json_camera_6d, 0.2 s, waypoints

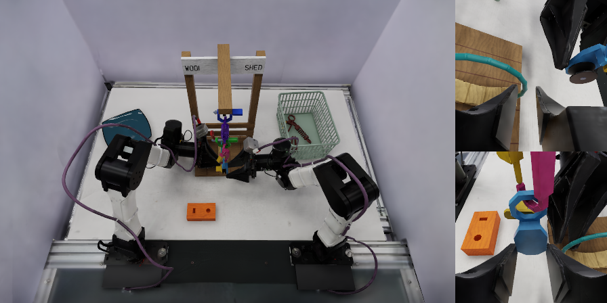R 7 63 936, -100 6 6, -2 -83 55, 34. L -34 37 994, 99 12 9, 1 51 -86, 21. Camera 956, 1 -51 -86
{"right": {"position": [0.007, 0.063, 0.936], "rotation": [-0.084, -0.551, -0.830, -0.016, -0.833, 0.554], "gripper": 0.034}, "left": {"position": [-0.034, 0.037, 0.994], "rotation": [0.147, -0.851, -0.505, 0.013, 0.512, -0.859], "gripper": 0.021}}

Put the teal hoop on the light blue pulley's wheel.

{"right": {"position": [0.007, 0.063, 0.936], "rotation": [-0.083, -0.550, -0.831, -0.015, -0.833, 0.553], "gripper": 0.000}, "left": {"position": [-0.030, 0.035, 0.997], "rotation": [0.143, -0.849, -0.509, 0.040, 0.519, -0.854], "gripper": 0.023}}
